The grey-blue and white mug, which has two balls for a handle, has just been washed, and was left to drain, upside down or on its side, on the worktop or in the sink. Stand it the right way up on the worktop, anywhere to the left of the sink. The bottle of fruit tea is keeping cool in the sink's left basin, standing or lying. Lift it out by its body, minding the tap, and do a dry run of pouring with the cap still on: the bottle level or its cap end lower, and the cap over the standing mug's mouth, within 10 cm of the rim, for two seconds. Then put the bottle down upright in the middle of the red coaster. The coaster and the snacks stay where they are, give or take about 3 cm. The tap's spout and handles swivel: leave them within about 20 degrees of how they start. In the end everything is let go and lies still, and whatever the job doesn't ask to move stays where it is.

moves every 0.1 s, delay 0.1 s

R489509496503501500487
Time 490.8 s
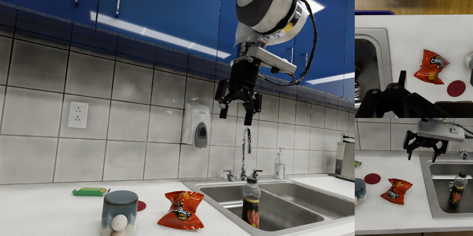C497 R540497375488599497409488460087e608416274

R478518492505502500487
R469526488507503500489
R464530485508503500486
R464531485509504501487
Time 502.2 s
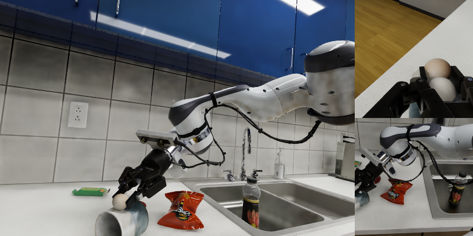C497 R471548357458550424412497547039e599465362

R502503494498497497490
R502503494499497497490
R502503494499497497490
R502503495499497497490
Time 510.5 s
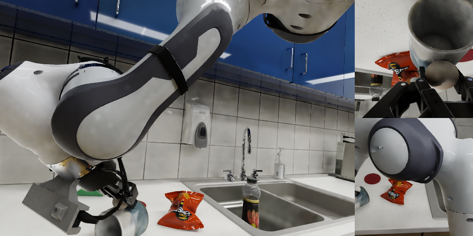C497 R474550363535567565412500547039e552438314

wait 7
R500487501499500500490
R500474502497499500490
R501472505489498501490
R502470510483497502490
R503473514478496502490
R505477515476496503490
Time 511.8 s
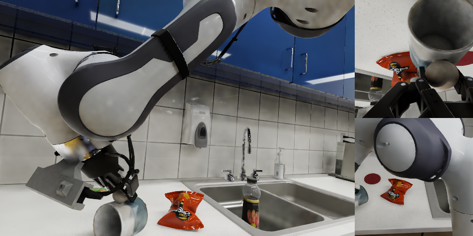C497 R474546364533575557411504546039e555436315

R506484512475495503490
R505488510474494503490
R504493507474494504490
R503496506474494504490
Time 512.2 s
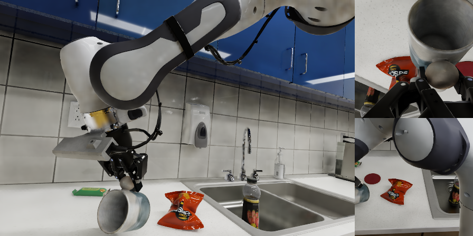C497 R476543368528590533409514539039e563432319

R502499505475494505490
R502500505475494506490
R500503504474493506490
R499505504473493507490
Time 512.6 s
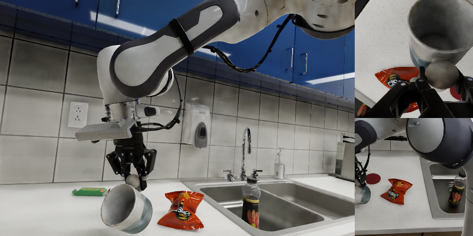C497 R478543370522597513407517532039e567432323

R497507504473494507490
R497508505473494508490
R497507504472494508490
R498506503472494508490
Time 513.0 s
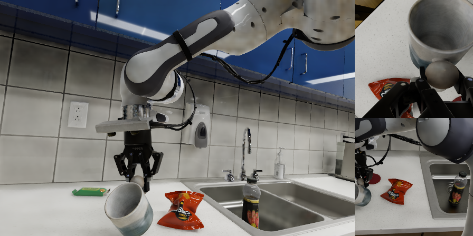C497 R480547372513598486403516520039e571436332

R498504503471494508490
R498503502471494508490
R497505502471494509490
R497506502471494510490
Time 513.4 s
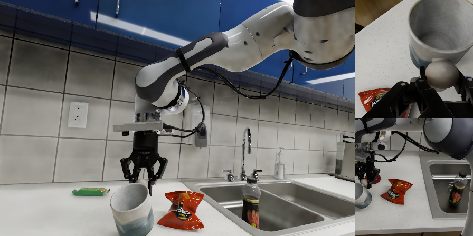C497 R481550373507592462401512511039e572444341

R496512501471495510490
R495515500473496510490
R494513499477497508490
R494510498483498506490
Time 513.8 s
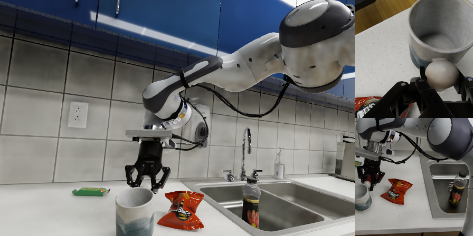C497 R482557374500582443400504505039e573454350

R495506498487498504490
R496502497490499503490
R497497497492499502490
R498497497493499501490
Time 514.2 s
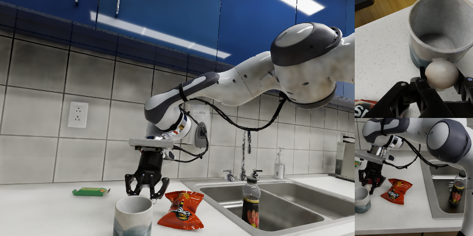C497 R480562374498578437400500504039e573461354

R499497497494499500490
R500498498495499500490
R500501498495500500490
R500501497496500499490
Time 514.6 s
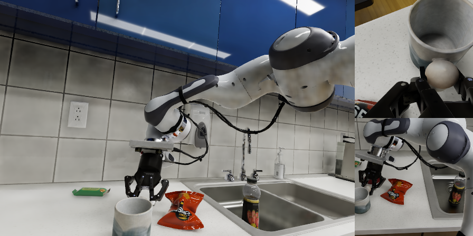C497 R480562374498577436400500503039e572462355

R500500497496500499490
R500499498496500499490
R500499498496500499490
R500499498496500499490
R500499498496500499490
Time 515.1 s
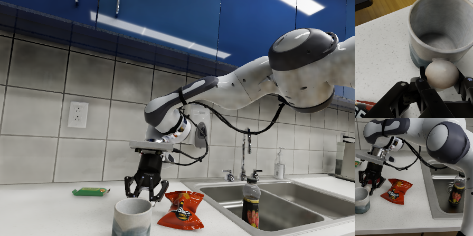C497 R480563374497576435400500504039e572463355

R500498498497499499490
R500498498
R500497499
R500497500
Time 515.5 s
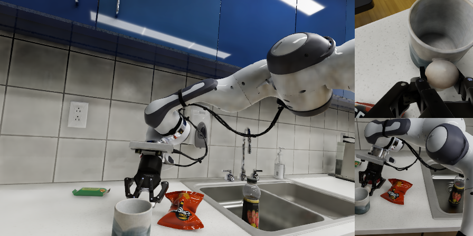C497 R480563373498574433400500503039e572465356

R500497501
R501497501
R501498501
hold
